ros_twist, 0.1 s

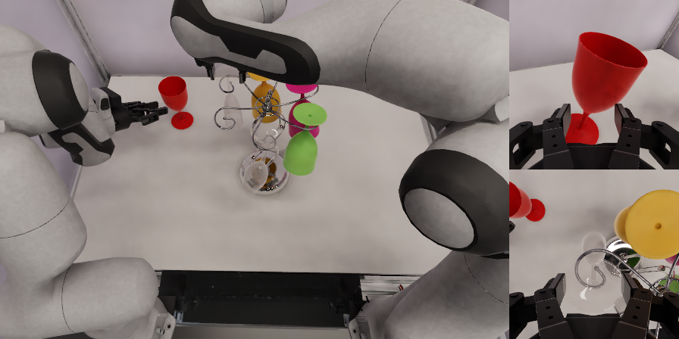R 476 89 374, 9 0 -100, -13 -99 -1, 57. L 591 328 114, 60 -70 -39, -63 -71 30, 47. Camera -98 9 947, 50 2 -87, 3 -100 -1

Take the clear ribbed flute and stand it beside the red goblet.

right_twist: {linear: {x: 0.009, y: 0.004, z: 0.003}, angular: {x: 0.03, y: 0.04, z: -0.02}}
right_gripper: {position: 0.017}
left_twist: {linear: {x: -0.003, y: 0.005, z: 0.030}, angular: {x: -0.13, y: 0.07, z: 0.05}}
left_gripper: {position: 0.047}
